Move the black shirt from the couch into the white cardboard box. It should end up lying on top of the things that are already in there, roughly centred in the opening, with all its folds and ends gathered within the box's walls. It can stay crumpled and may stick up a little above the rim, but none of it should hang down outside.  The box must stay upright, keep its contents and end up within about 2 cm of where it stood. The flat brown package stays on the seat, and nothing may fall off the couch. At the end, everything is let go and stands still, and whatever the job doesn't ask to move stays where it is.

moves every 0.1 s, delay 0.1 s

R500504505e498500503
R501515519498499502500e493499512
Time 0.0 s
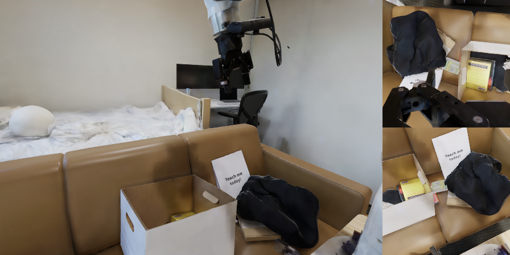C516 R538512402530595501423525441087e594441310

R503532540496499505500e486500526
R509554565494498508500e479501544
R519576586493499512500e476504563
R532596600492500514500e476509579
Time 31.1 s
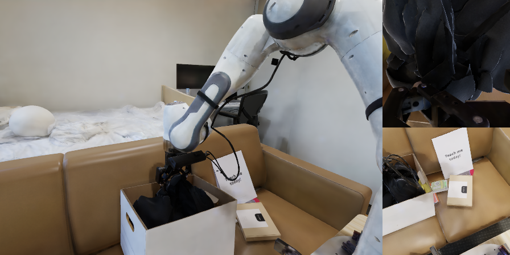C516 R484613417498600503419500441087e560471367

R502502501
R502502501
R502502500
R502502500
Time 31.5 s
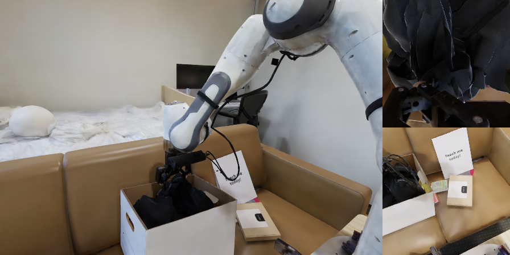C516 R484613417498600503419500441087e560471367

R501502500
R501502499
hold
hold
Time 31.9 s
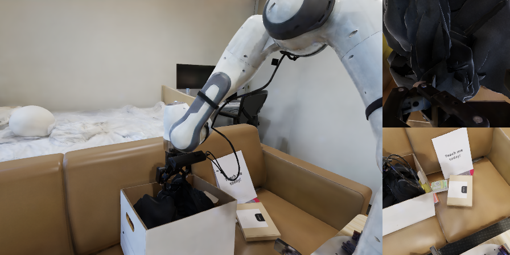C516 R485613417498600503419500441087e560471367

R500488500
R500475500
R500456500
R501440498
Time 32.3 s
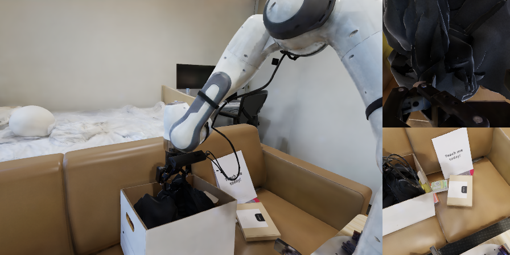C516 R484611418497600504419500441087e560470366

R504427494
R507419491497499498500
R511417488497498497500
R513417485497498497500
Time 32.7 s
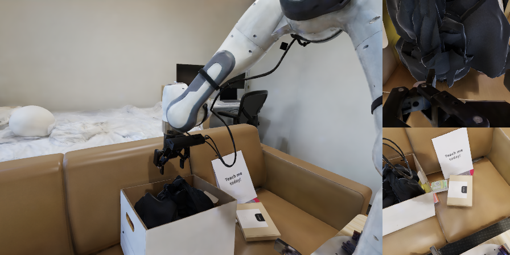C516 R482593419496600505418500443087e565462360

R514420483497498498500
R514422481497498498500
R514428480497498498500
R513434480497498498500
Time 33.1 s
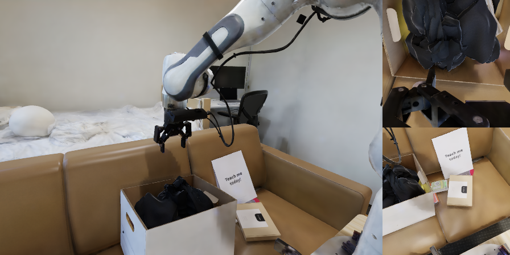C516 R484570418497600506418501443087e571453349

R511455483497498499500
R508473486496498499500
R506488488496498499500
R505497488495497499500
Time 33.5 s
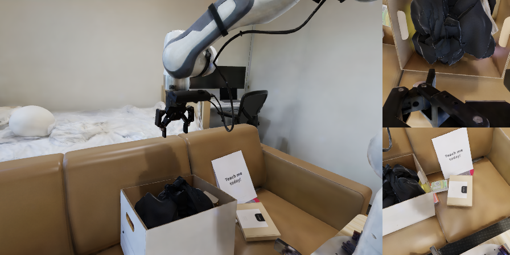C516 R486557417497600507418502443087e574448341

R504498489495497499500
R503497489496498500500
R501496492497498500500
R501495495
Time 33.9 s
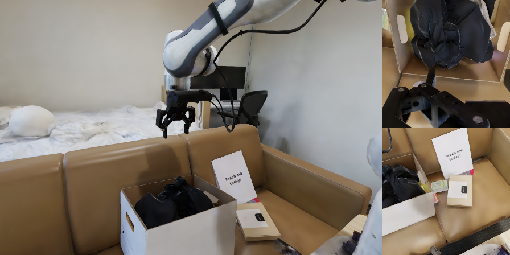C516 R486557415498600504419500442087e574448341

R501496497
R501497499
R500498500
hold
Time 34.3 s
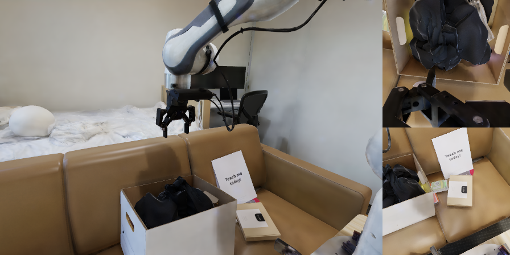C516 R487556414498600503419500441087e575448340

hold
hold
hold
hold
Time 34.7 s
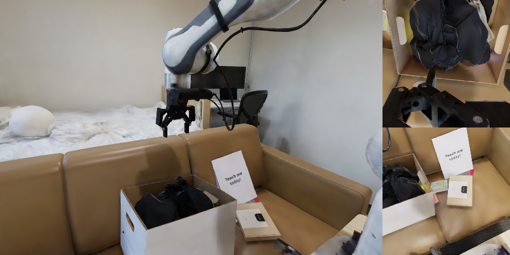C516 R487556414498600503419500441087e575448340

hold
hold
hold
hold
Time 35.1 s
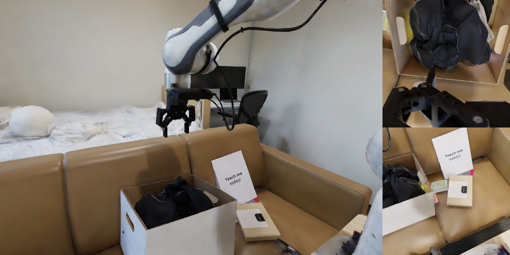C516 R487556414498600503419500441087e575448340

hold
hold
hold
hold
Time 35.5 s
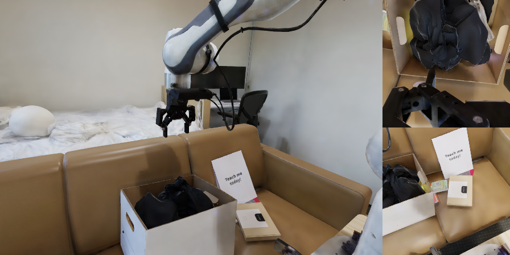C516 R487556414498600503419500441087e575448340

done
